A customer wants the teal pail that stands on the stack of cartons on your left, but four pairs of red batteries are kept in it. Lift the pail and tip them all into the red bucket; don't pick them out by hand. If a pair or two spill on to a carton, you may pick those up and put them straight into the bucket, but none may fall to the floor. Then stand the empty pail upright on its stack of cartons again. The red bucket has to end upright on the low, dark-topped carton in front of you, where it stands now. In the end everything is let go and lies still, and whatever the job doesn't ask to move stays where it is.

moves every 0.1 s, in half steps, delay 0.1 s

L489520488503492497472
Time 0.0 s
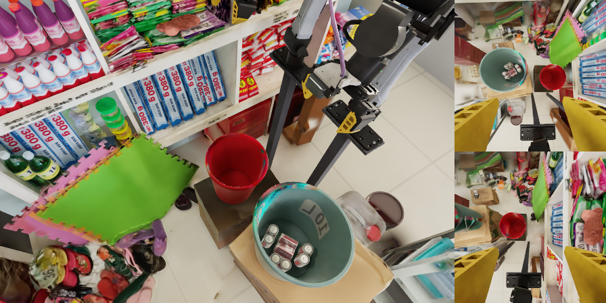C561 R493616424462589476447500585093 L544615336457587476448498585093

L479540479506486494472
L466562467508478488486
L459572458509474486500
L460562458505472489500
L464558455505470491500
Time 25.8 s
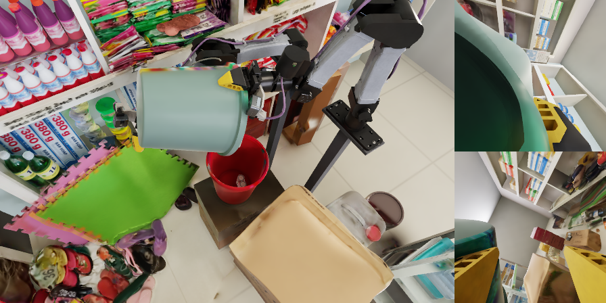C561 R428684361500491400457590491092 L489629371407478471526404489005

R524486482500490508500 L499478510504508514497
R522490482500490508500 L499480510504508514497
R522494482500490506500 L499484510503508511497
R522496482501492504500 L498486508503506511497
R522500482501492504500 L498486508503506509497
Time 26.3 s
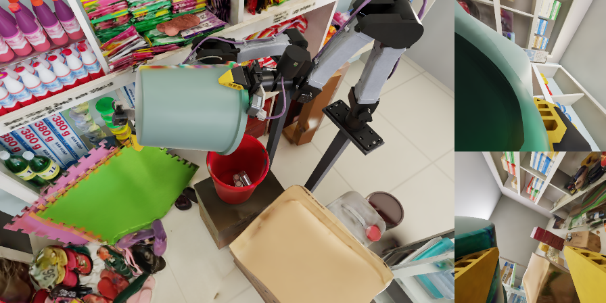C561 R428682361501490401454589490092 L489628371407476471528405489005

R522502482501492503500 L498488508503506509497
R520506483502492501500 L496492507504506508497
R517516484503494497500 L496498507503506505497
R512524489504498495500 L493504508504506501497
R506524494502500494500 L493506508504506501497
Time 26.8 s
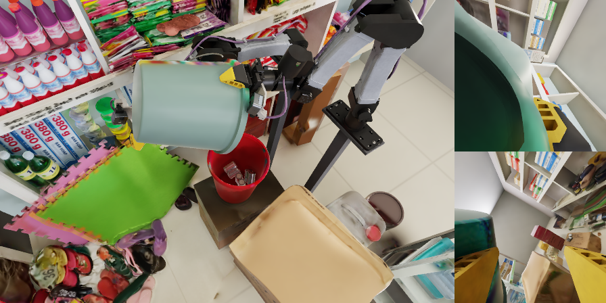C561 R430678360506489401450586488092 L490626371408472471532406489005

R501526496502502492500 L493508510503506499497
R501524498502502492500 L493508510503506499497
R501524498502502492500 L493508510503506499497
R501524498502502492500 L493508510503506499497
R501524498502502492500 L493506508503506499497
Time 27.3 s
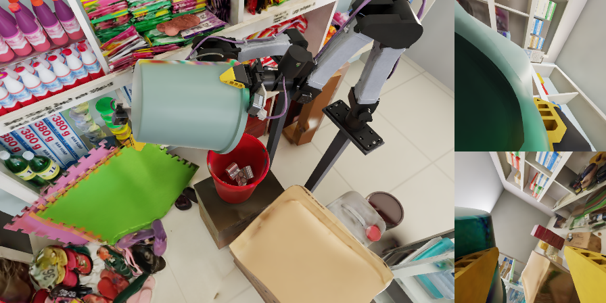C561 R430679359506489401450586488092 L490626371409471471533406489005

R499524497502502492500 L493506508503506499497
R499522497502502492500 L493506508
R499520497502502492500 L493506508
R499520497502502492500 L493506508
R499520497502502492500 L493504508
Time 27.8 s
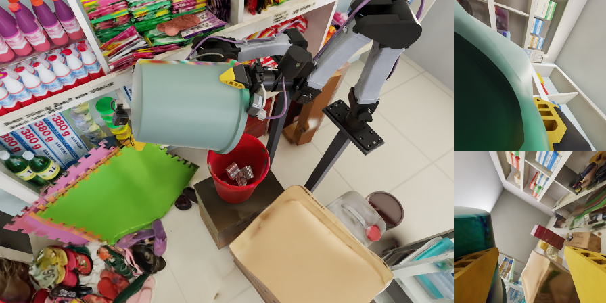C561 R431679360506490401450586488092 L490626371409471472533406488005

R499520497502502492500 L493506508
R499520497502502492500 L493506508
R499520497502502492500 L493504508
R499520497502502492500 L493504508
R499520497502502492500 L493504508
R499520497503502490500 L493506508
R490532499502508486500 L476506509503502490497
R481546500500514481500 L459508510503500484497
R472564502498522472500 L436510512502498473497
R465582504498528466500 L421518513501496463497
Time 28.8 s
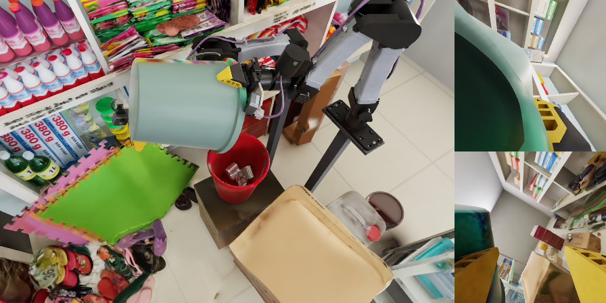C561 R429679359503489401450586489092 L486624371408472472532406488005

R468604501497532455500 L409530510502492453497
R474628496498534447500 L403544503503488442497
R484628497500526452500 L430558502504488447497
R497634491501524448500 L438566491505486443497
R501632490503526444500 L441566482506482439497
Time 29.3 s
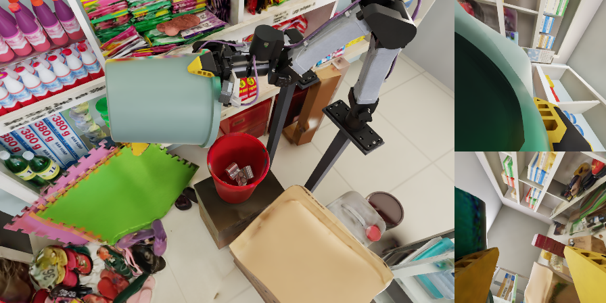C561 R427686357490487401463592492092 L470620371406489469516402489005

R508628481502528440500 L434558469509480436497
R516624474504528439500 L440558456514480435497
R530614470506526441500 L463558438515476438497
R534602471506524445500 L482558421516472440497
R511576493505526456500 L500548427511474451497
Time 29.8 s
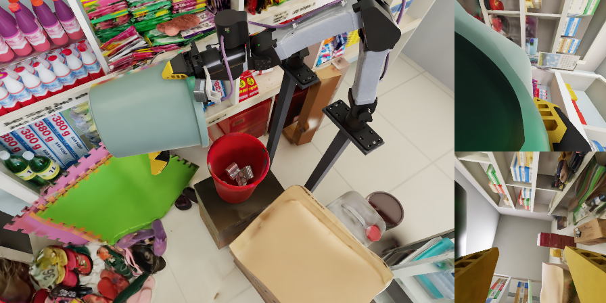C561 R440702344485495401491600496092 L455625367408520466485403482005

R499552502505528462500 L515530417508472461497
R497538503507530463500 L522518415505470464497
R497530503507530464500 L524512415504470466497
R505524497509528465500 L532508411504470468497
R512524495510526468500 L538508409504470468497
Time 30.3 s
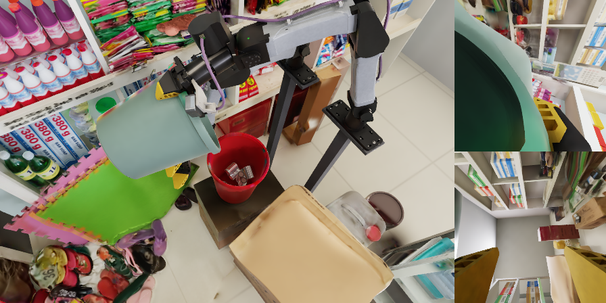C561 R452708338485502401506600501092 L453628357416540462469409472005

R515526498510526468500 L542510410501470469497
R519530500512524468500 L548514412501470469497
R520532504514524469500 L553516416501472469497
R519532506513524471500 L554516418501472469497
R522530509515524471500 L558514422501474469497
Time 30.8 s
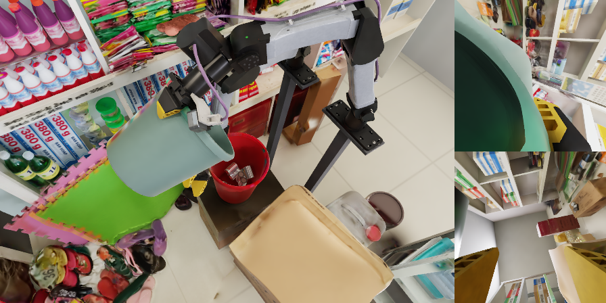C561 R468710331488510401520598508092 L457630344427554459459417463005

R524530511516524474500 L563516423499474468497
R524532516516522474500 L566514428499476470497
R526534518518522476500 L569516431499478470497
R529536522520522477500 L571518434499478468497
R528538525520524477500 L569518438499480468497
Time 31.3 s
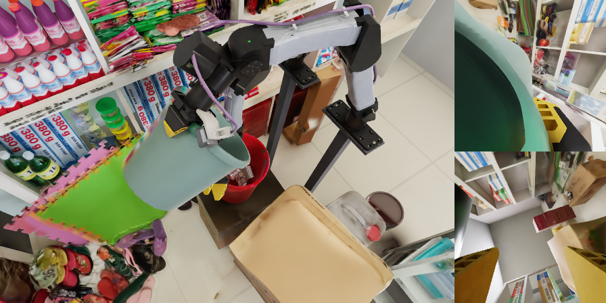C561 R486712327493520402531594517092 L464633333438567459451426453005

R529540528519524479500 L572518443499482468497
R530542532521522479500 L575518448499484468497
R528546538523522480500 L577516453499486468497
R528548544523524480500 L578516457500486466497
R530552547525524480500 L579516460500488466497
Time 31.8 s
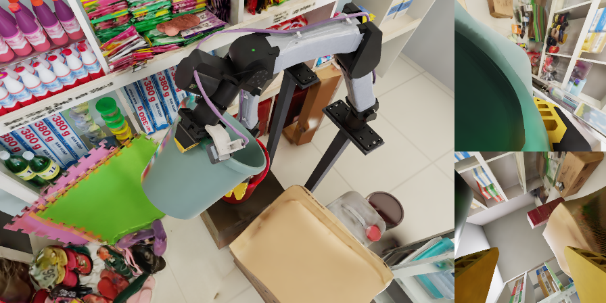C561 R504712327497527404536590524092 L471637326448576462446436446005

R528556551526524483500 L581516462498490466497
R528562559529524482500 L584518465498492466497
R528566565531524482500 L588516465499492464497
R524570570531526482500 L590514461497492463497
R523574576532526485500 L591514463495494463497
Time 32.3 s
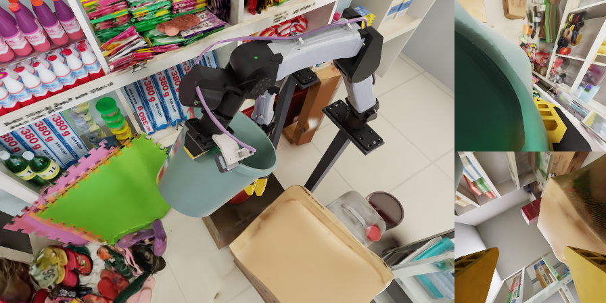C561 R519711330502532405538587530092 L476642325454584470441446440005

R525580583536526484500 L593510464495496463497
R522582586538526485500 L592508468495498463497
R521580588538526487500 L592510472495500463497
R518576589537528488500 L595514477495504461497
R513576592536528490500 L594516481496506459497
